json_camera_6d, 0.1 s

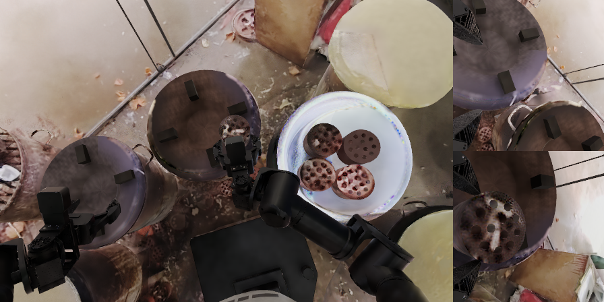R 31 -48 827, -4 -61 79, 98 -16 -7, 92. L -366 137 707, -9 -32 94, 100 0 10, 92. Camera 857, -10 -19 -98
{"right": {"position": [0.031, -0.048, 0.827], "rotation": [-0.173, -0.773, -0.610, 0.984, -0.164, -0.072], "gripper": 0.092}, "left": {"position": [-0.366, 0.137, 0.707], "rotation": [0.032, -0.946, -0.323, 0.995, 0.000, 0.096], "gripper": 0.092}}

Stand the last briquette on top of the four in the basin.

{"right": {"position": [0.030, -0.050, 0.822], "rotation": [-0.172, -0.768, -0.617, 0.984, -0.165, -0.069], "gripper": 0.051}, "left": {"position": [-0.366, 0.137, 0.707], "rotation": [0.032, -0.946, -0.322, 0.995, 0.001, 0.097], "gripper": 0.092}}
